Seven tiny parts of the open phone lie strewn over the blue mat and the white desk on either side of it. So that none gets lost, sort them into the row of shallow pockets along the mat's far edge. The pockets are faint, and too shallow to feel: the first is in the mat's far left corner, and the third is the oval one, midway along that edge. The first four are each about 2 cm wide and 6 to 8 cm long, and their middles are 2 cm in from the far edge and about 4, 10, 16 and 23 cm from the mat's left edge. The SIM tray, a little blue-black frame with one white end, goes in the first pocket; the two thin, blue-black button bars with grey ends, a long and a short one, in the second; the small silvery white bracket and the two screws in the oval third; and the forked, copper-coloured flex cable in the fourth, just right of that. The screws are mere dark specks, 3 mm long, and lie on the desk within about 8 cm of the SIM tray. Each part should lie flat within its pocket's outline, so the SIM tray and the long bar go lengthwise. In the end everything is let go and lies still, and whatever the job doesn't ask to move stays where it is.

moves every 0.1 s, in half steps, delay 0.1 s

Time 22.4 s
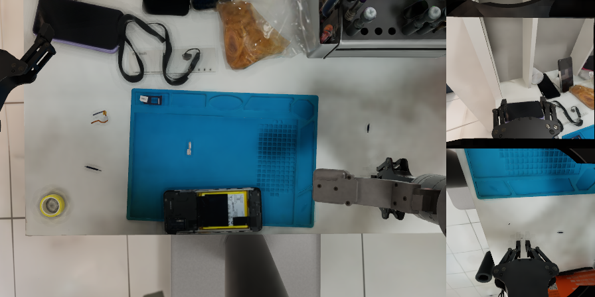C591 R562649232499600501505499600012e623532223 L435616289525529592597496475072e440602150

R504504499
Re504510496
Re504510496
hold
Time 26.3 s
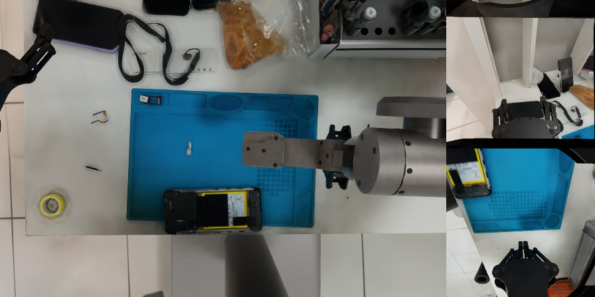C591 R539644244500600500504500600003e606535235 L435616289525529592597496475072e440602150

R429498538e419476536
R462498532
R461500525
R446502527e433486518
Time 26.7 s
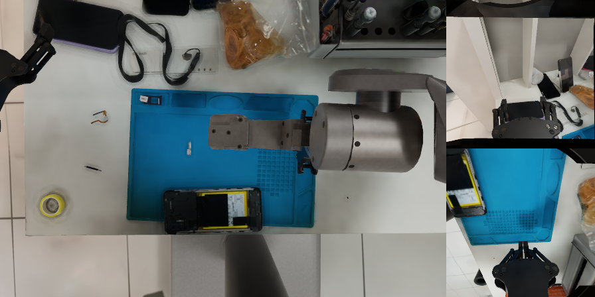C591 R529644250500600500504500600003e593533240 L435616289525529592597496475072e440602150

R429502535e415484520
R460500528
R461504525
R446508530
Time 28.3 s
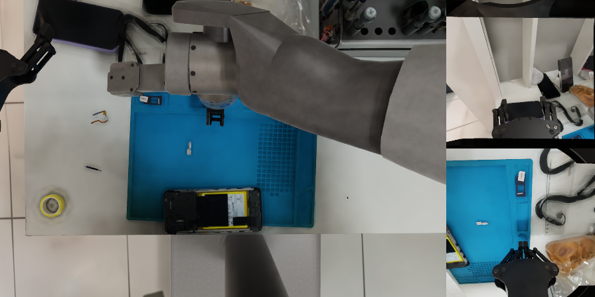C591 R497652266500600500504500600003e558540242 L435616289525529592597496475072e440602150

R496510498
R497510500
R497510500
R497508500
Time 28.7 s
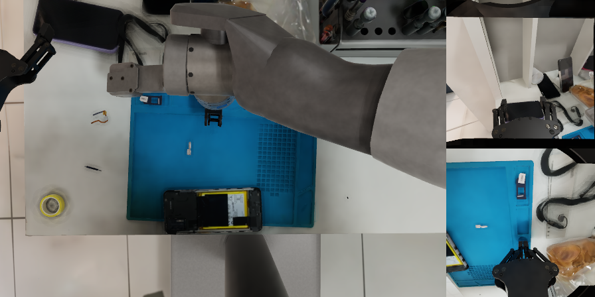C591 R497653266500600500504500600003e557542241 L435616289525529592597496475072e440602150

R499506499e504516499
Re507516499
R497500497499502501509
R499494499500500500509
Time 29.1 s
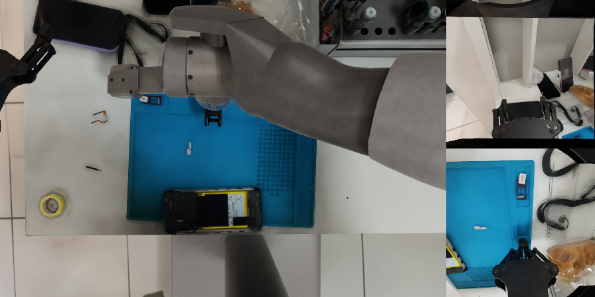C591 R497654266500600500504500600004e558544241 L435616289525529592597496475072e440602150

R500496500500500500506
hold
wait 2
R499490501
R499482501
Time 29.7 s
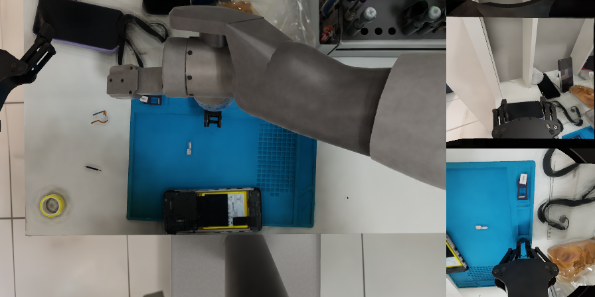C591 R497653266500600500504500600010e560543242 L435616289525529592597496475072e440602150

R522468486
R547458468
R559466460
R556478457
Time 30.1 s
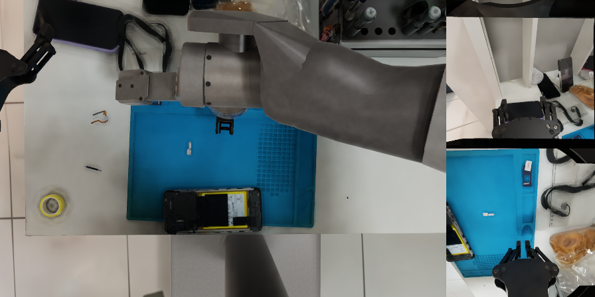C591 R504647261500600500504500600010e569539243 L435616289525529592597496475072e440602150

R558486453
R537490469
R537492469e531474499
R548494464e538466498
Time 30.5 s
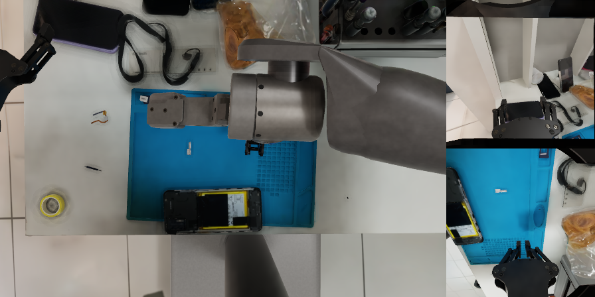C591 R512645254500600500504500600010e580538243 L435616289525529592597496475072e440602150

R566494462
R541496474
R540498469
R551500464e531468493
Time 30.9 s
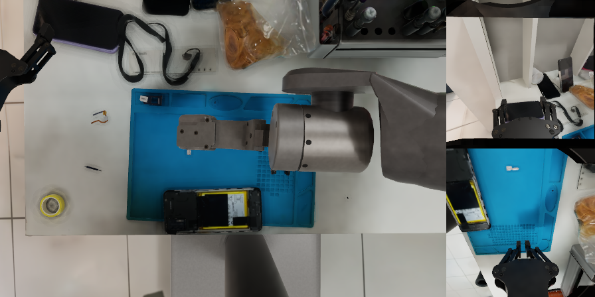C591 R521644248500600500504500600010e588533242 L435616289525529592597496475072e440602150

R565502455e536458489
R544498477
R542500472
R550502463
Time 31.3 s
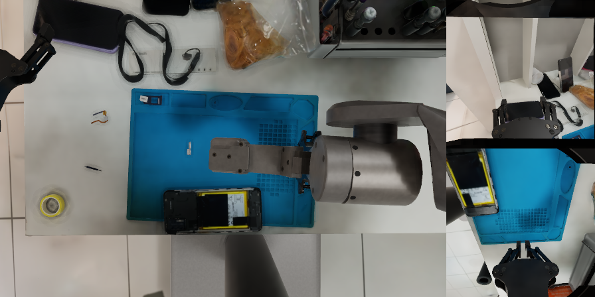C591 R531644241500600500504500600010e594529240 L435616289525529592597496475072e440602150

R563506454e546486482
R541504471e525484488
R539506475
R542508472
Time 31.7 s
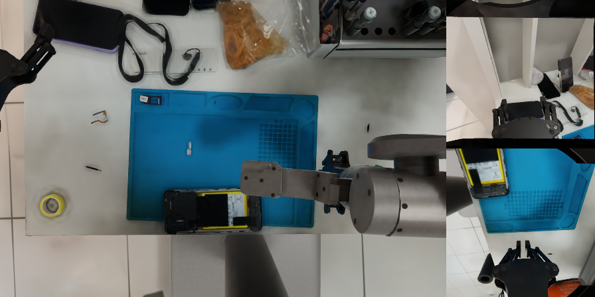C591 R540645234500600500504500600010e601527237 L435616289525529592597496475072e440602150

R546510467
R535506473
R527506479e535514482
R521508484e531520483
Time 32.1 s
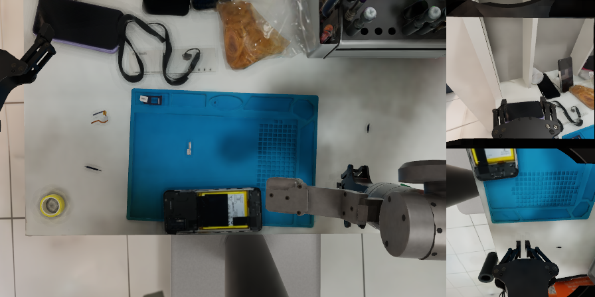C591 R548646229500600500504500600010e607527234 L435616289525529592597496475072e440602150

R515512484
R512510489
R510510491
R509508492
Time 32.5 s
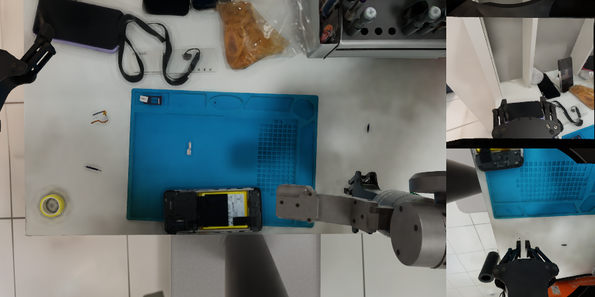C591 R551648227500600500504500600010e612530232 L435616289525529592597496475072e440602150

R509508492e516516491
R507508493e518518490
R508508490
R505504493
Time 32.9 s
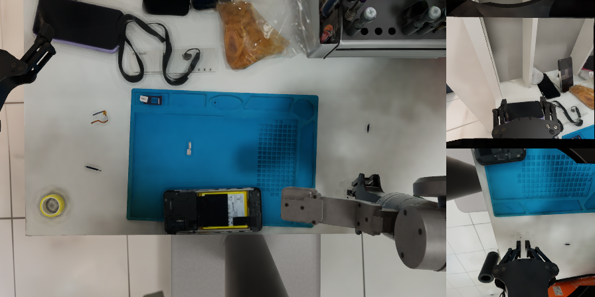C591 R553650226500600500504500600010e613532231 L435616289525529592597496475072e440602150

R503502494
R500502497
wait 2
R500510497
R499520499
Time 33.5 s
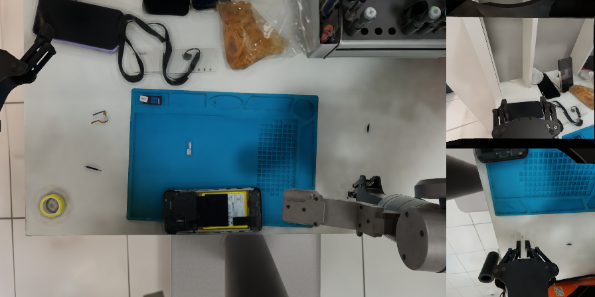C591 R553651225500600500504500600010e614533231 L435616289525529592597496475072e440602150

R500524500
R500520500
R500514500e504522496
R500510500e507520493
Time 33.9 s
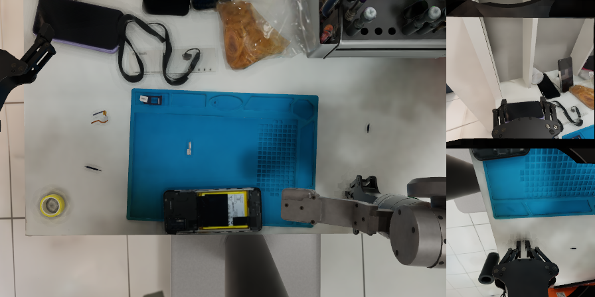C591 R553654225500600500504500600010e613535231 L435616289525529592597496475072e440602150

R500506500
R500504500
R500506503500500500495
R500508503500500500495
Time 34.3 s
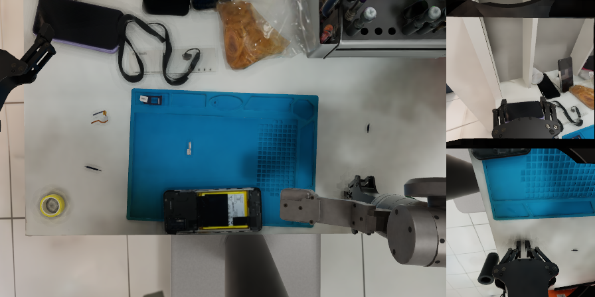C591 R553655225500600500504500600009e614537230 L435616289525529592597496475072e440602150

R501506504
R501502504
R501492504
R501482504e512498492
R501470504e515490489
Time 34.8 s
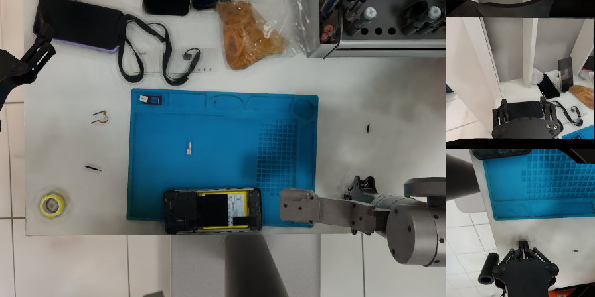C591 R553655225500600500504500600003e614537230 L435616289525529592597496475072e440602150

R497464503
R497476503
R498490504
hold
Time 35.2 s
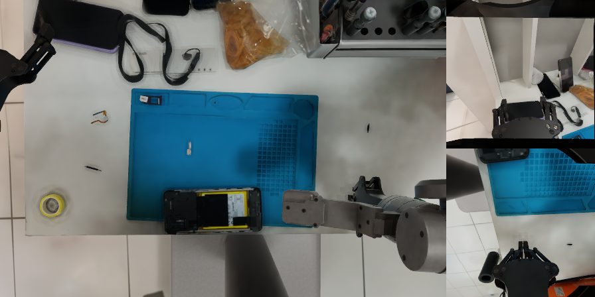C591 R553650225500600500504500600003e616535229 L435616289525529592597496475072e440602150

hold
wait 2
R488490511
R475480520
R456478537
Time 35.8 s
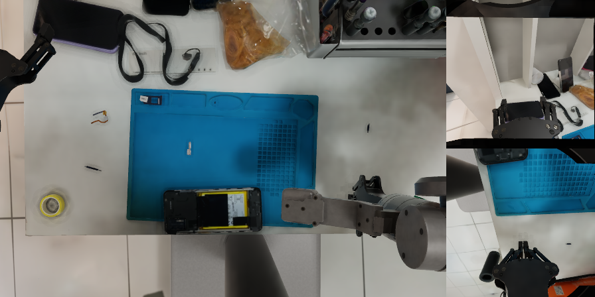C591 R551648227500600499504501600003e614534230 L435616289525529592597496475072e440602150

R447482548
R444484551e439476537
R444488551e433470536
R444492554
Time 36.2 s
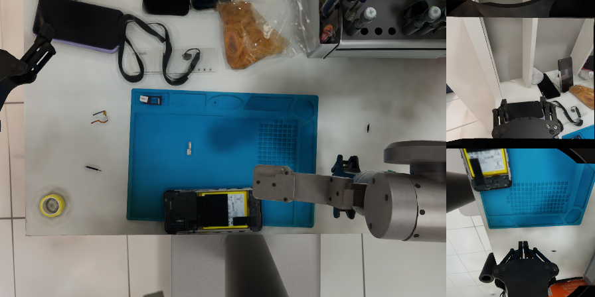C591 R540645235500600499504501600003e605532236 L435616289525529592597496475072e440602150

R445494553
R441496551
R441498551e427482523
R441500551e423478519
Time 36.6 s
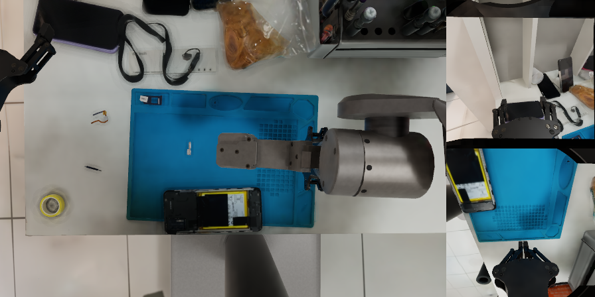C591 R529644245499600499505501600003e593529240 L435616289525529592597496475072e440602150

R445502555
R445506553
R442508550
R440512547
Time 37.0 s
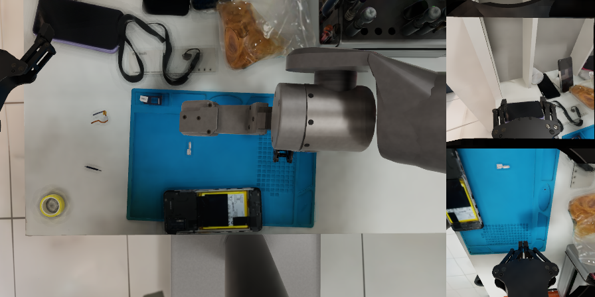C591 R520645254500600499504501600003e581528243 L435616289525529592597496475072e440602150

R443516544
R451516539
R465514529
R473518521
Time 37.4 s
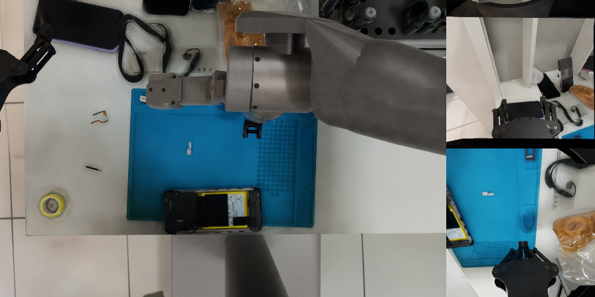C591 R509647263500600500504500600003e569532243 L435616289525529592597496475072e440602150

R481522515
R485522511e489534499
R487518506e496532498
R487514501
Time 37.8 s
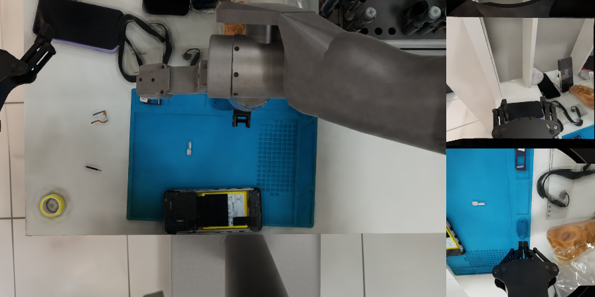C591 R506651266500600500504500600003e566536243 L435616289525529592597496475072e440602150

R493512501
R496512498
R497512497
R497510500
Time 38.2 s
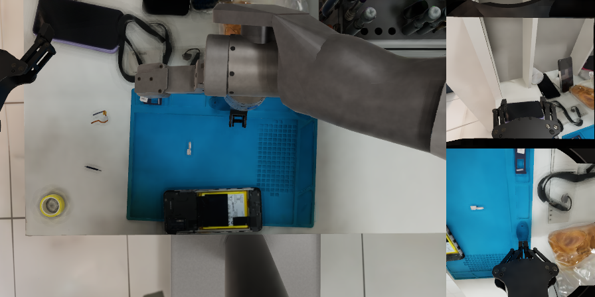C591 R506653266500600499504501600003e565538243 L435616289525529592597496475072e440602150

R497508500e504516499
R497506500e504516499
R497504497
R500500500500500500509
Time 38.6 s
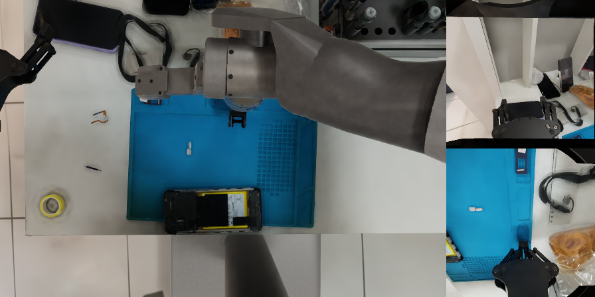C591 R506654266500600500504500600003e566540243 L435616289525529592597496475072e440602150

R500496500500500500509
R500496500500500500506
hold
hold
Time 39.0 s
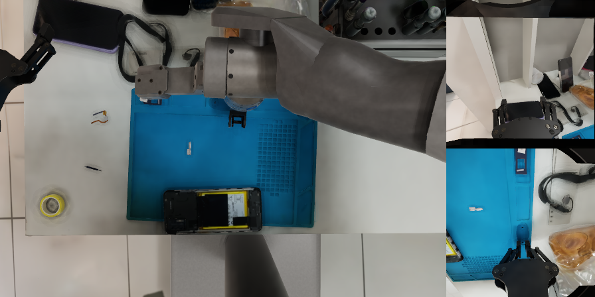C591 R506654266500600500504500600010e566540243 L435616289525529592597496475072e440602150

hold
R499492499
R499484499
R513472499500490500500
R527464497500480500500
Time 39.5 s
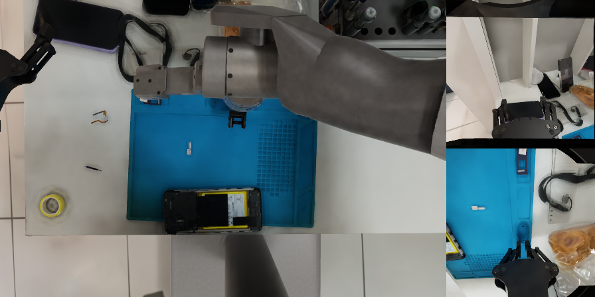C591 R506652265500600499502501600010e567538243 L435616289525529592597496475072e440602150

R545468497501470499500
R554478494501462499500
R560486492500460500500e551472500
R560488492500460500500e557482497
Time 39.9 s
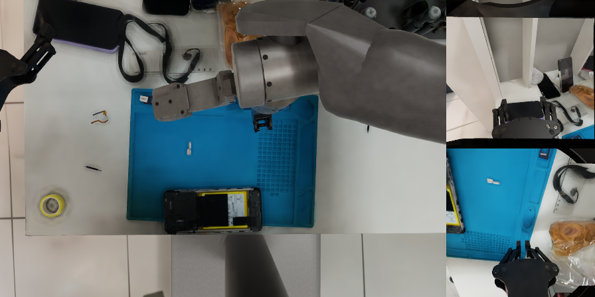C591 R514646264500600500479500598010e572529243 L435616289525529592597496475072e440602150

R556492487499462501500
R556492487500460500500
R560494489500460500500
R560496489499460499500e554492491
